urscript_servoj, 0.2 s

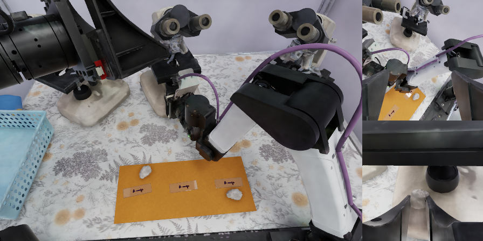R joints 42 128 52 75 20 4, 433 16 84, 92 38 0, 38 -92 -7, 23. L joints -42 57 66 -15 13 -30, 217 42 398, 59 -80 -10, -67 -56 49, 87. Camera -47 -2 571, 61 -2 -79, -5 -100 -1
servoj([0.7325, 2.2386, 0.9161, 1.3077, 0.3468, 0.0765]) # right
rq_move(188) # right
servoj([-0.7340, 0.9866, 1.1566, -0.2684, 0.2256, -0.5203]) # left
rq_move(1) # left

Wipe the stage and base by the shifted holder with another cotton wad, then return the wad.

servoj([0.6674, 2.2271, 0.8638, 1.3158, 0.2931, 0.0775]) # right
rq_move(255) # right
rq_move(0) # left
